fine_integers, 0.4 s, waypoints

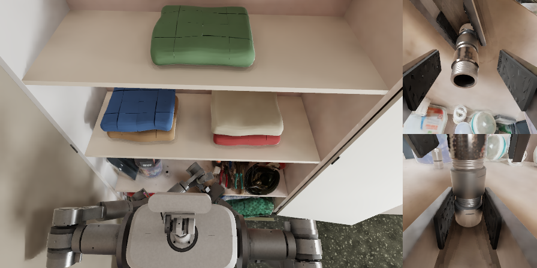R 456 -24 18, 64 75 -17, 76 -65 0, 26. L 453 -21 72, 34 12 -93, -42 91 -4, 57. Camera -130 -50 1470, 57 1 -82, 3 -100 1
45629,-2440,1816,-18713,-8606,-15839,2605,45290,-2142,7189,-6061,27134,593,5728

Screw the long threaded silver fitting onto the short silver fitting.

45636,-2441,1809,-18721,-8581,-15825,1081,45749,-2276,7948,-12446,28051,-225,5768
